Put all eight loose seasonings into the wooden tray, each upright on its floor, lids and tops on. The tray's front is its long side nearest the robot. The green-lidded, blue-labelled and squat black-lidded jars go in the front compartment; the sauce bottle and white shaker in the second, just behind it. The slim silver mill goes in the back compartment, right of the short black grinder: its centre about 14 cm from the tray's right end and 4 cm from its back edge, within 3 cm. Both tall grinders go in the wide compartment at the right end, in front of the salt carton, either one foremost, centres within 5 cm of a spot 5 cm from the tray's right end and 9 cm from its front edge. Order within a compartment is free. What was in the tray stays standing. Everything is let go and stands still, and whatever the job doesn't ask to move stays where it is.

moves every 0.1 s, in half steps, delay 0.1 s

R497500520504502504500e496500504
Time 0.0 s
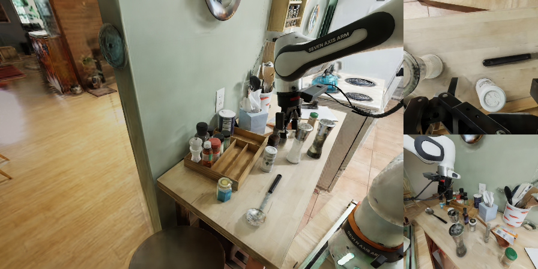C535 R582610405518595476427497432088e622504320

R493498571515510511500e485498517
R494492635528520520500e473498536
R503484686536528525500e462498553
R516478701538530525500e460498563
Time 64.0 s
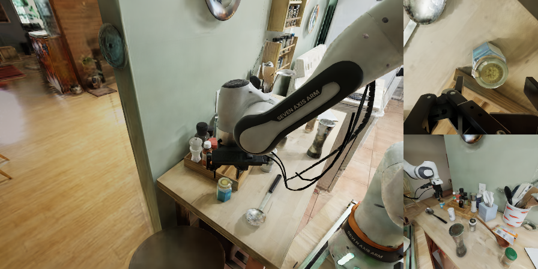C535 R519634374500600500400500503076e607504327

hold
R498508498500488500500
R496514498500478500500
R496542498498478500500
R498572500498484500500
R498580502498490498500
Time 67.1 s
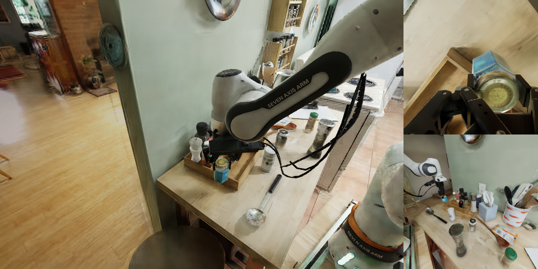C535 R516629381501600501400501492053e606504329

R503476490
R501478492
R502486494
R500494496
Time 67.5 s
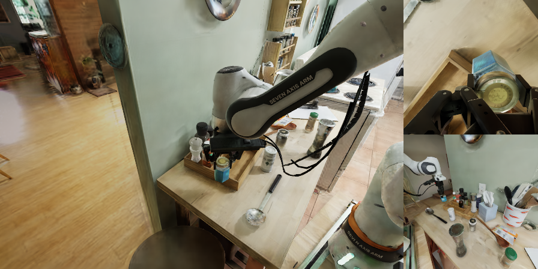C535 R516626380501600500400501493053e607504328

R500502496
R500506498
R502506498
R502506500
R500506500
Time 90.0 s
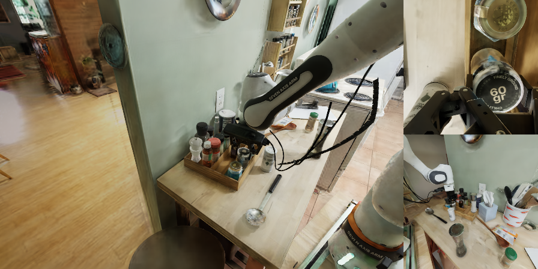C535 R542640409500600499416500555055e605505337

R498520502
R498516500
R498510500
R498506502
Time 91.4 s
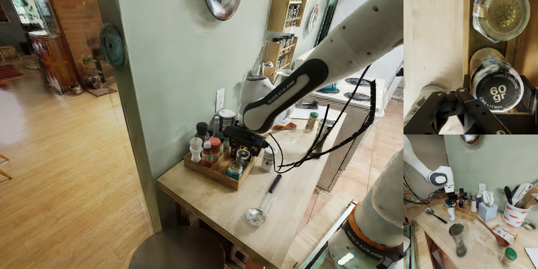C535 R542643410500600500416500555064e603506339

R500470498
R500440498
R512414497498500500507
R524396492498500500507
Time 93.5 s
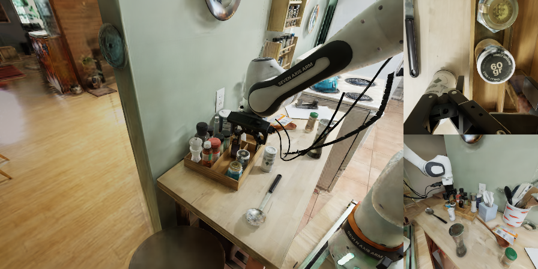C535 R545628409500600500416500555074e611504329

R545496507500468498500e517498483
R561494508502458500500e524498474
R573492507502450500500e530498466
R580492502502446500500e533500462
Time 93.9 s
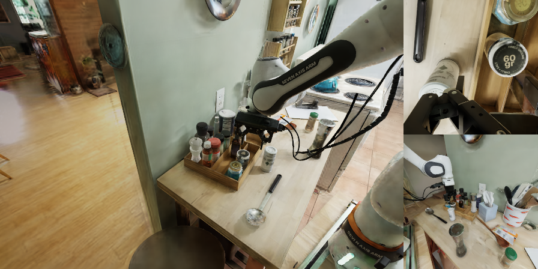C535 R551628411500600499408501540074e613504328

R580492498502442500500e535500457
R578492496502442500500e533502458
R572492495502446500500e531502458
R562494494502452500500e527502462
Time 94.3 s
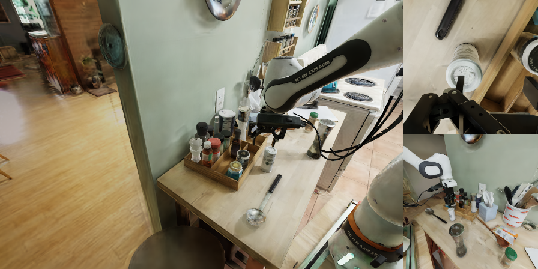C535 R563627411500600499401500512074e617504323

R550494492504460500500e522502466
R534496494504472498500e516502475
R520496497504484498500e511502483
R512496501504490498500
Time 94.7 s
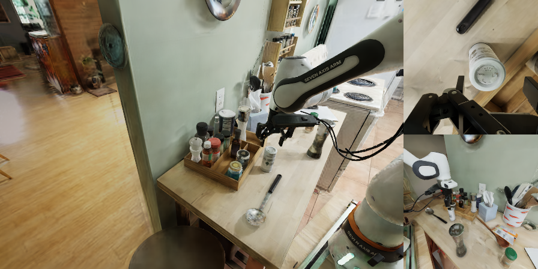C535 R569627410499600499400499493074e620504319

R508498503502494498500
R506498506
R506498506
R504498506
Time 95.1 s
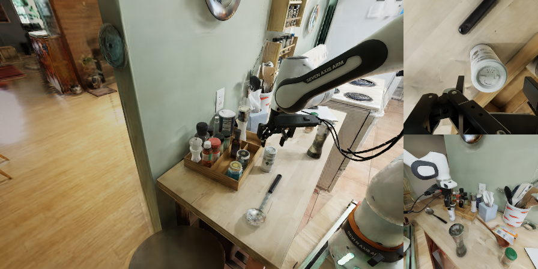C535 R570627410499600499400499491074e621504318

R504498506
R502498504
R500498504
hold
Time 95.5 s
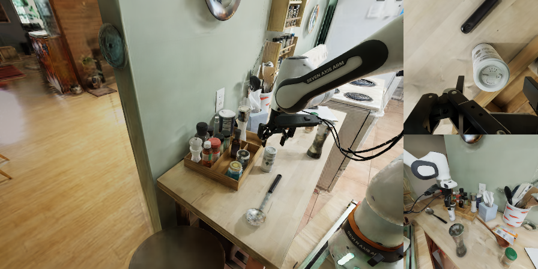C535 R571627410500600499401500490074e621504318

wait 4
R496528500
R496560500
R496580500
R496578500
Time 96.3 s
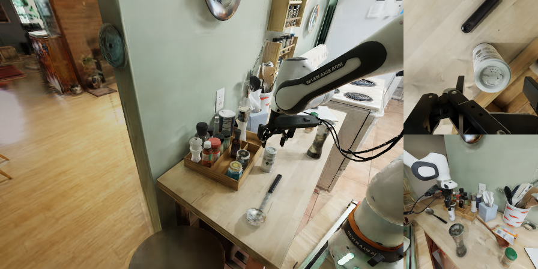C535 R571629410500600500401500489074e620504320

R496566502
R496544504
R494530504
R494520502502502502460
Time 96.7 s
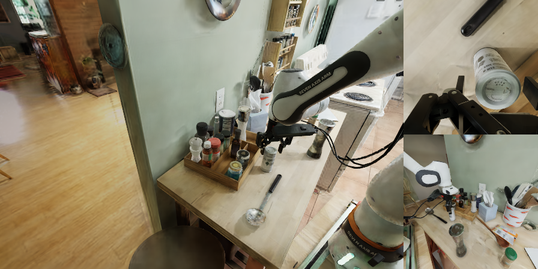C535 R571637410501600499401501489074e616503325

R494514502502502502460
R496512500502502502460
R496512502502502502460
R496512500502502502460
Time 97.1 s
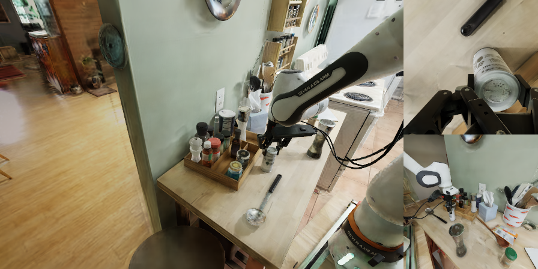C535 R571638410501600499401501489052e616503326

R496512500502502502460
R498512498502502502460
R498512496
R500512494
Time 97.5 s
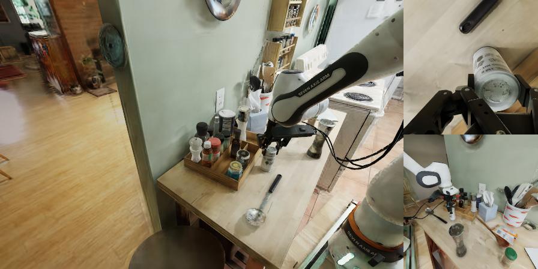C535 R570638411500600500401500489052e616503326

R500512494
R500512494
R498472494
R496434494
R481396493
R470366494
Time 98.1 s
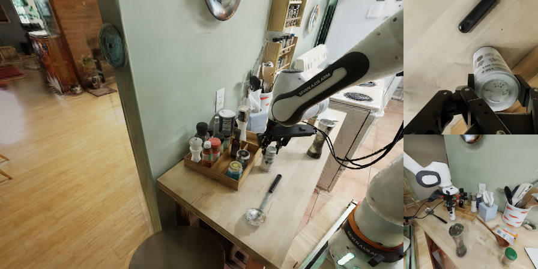C535 R569634411500600500401500490052e617504324

R449354494
R437358490
R451398489
R471436488
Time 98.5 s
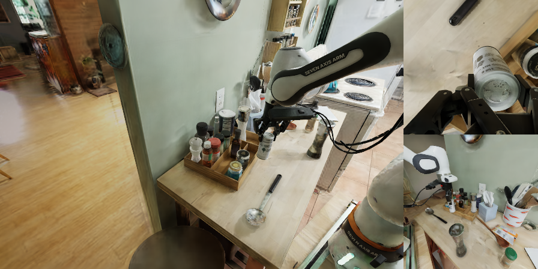C535 R562616412499600502401500489052e621504317

R489468491
R497480490494502498490
R499482490494502498490
R497482492
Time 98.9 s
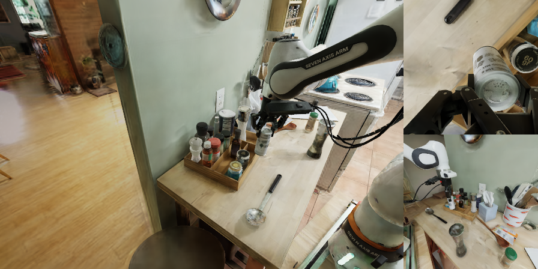C535 R561614411500600502401500489052e622504316

R498482496
R498486498
R502492500
R504498500
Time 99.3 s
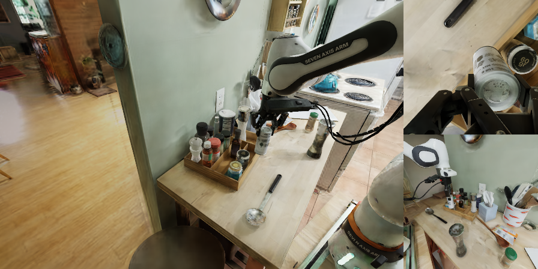C535 R560612410500600500401500490052e621504316

hold
hold
hold
hold
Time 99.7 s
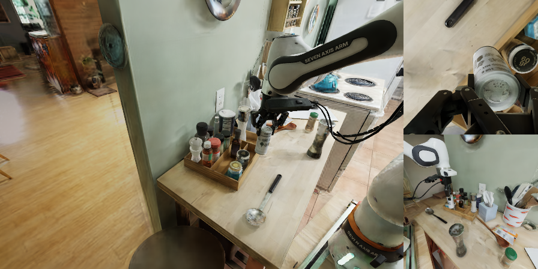C535 R560612410500600500400500490052e621504316

hold
R494500500500494500490e498500502
R472496504502478500490e491498513
R442492508502456500490e480496530
R407488513500434500490e465494549
R375488515500416500490e451494570
R355494512498404498490e438496585
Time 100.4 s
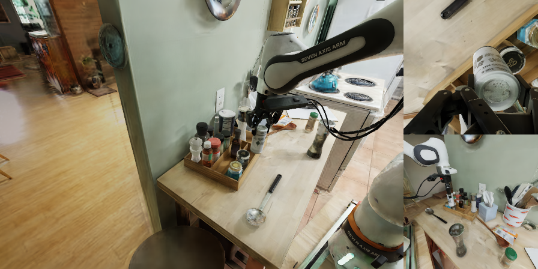C535 R553610410500600502405501470052e619504318

R348500509496400498490e430498589
R356504504494406498490e428502585
R376508503494420498490e433506573
R410508506496440498490e446506556
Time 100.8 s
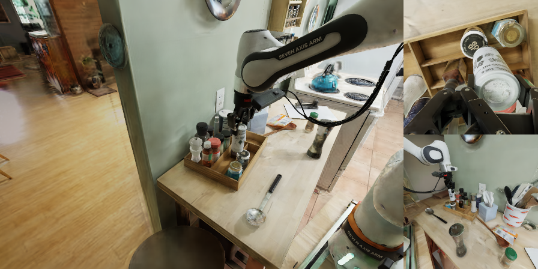C535 R532608409499600502428501430052e613504326

R446508508496462498490e463506539
R473508510498478498490
R487506509498488500490
R491504509498492500490
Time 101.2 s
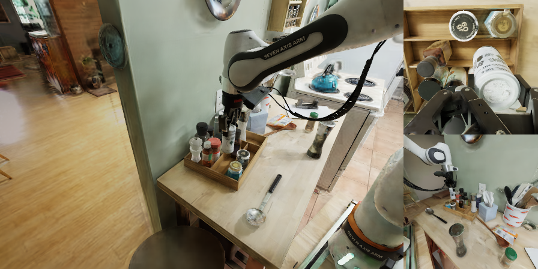C535 R524609409500600501442501419052e608504331

R492504507498492500490
R492504507498494500490
R492506507
R494504506
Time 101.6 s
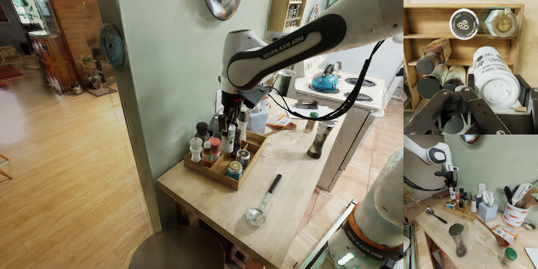C535 R524609409500600500444500417052e607504331

R496504504
hold
hold
hold
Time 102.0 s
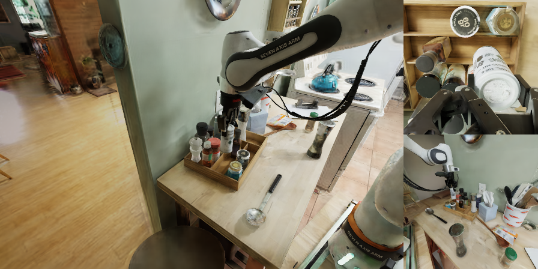C535 R523610410500600500444500417052e606504332

hold
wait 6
R500528500
R500558500
R498562500
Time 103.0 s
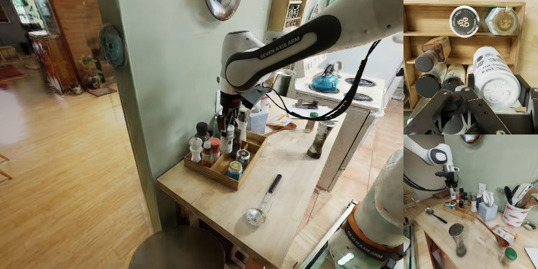C535 R523610410500600499444500417052e606504333

R496580502
R494586504
R494576504
R494554504
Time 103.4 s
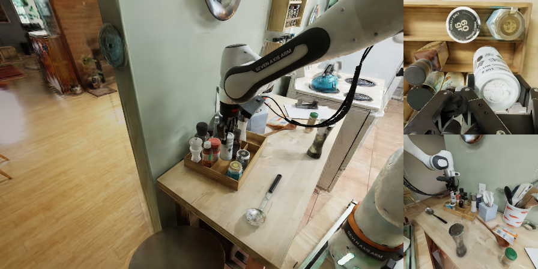C535 R523620410501600498444499417052e603505336

R494530504
R494514504
R496506502
R496506502
